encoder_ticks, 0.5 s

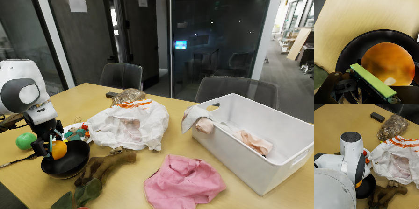R joints 19 -10 10 -147 3 135 91, 376 213 91, -3 1 -100, 91 41 -2, 73. Camera 108 -323 510, 82 33 -47, 35 -94 -5
2260,1933,2167,379,2086,3588,3087,73

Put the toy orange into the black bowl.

2257,2013,2171,345,2050,3715,3118,33
